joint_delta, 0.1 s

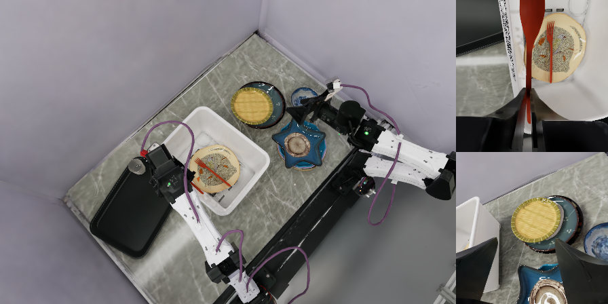R joints 8 48 32 5 9 27, 326 -271 233, 98 -1 -19, -9 -91 -41, 86. L joints -12 122 134 -81 6 -16, 429 186 223, 33 -19 -92, 1 -98 20, 7. Camera 188 232 1119, 21 -22 -95, -72 -69 0

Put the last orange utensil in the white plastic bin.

L398491407590385389493
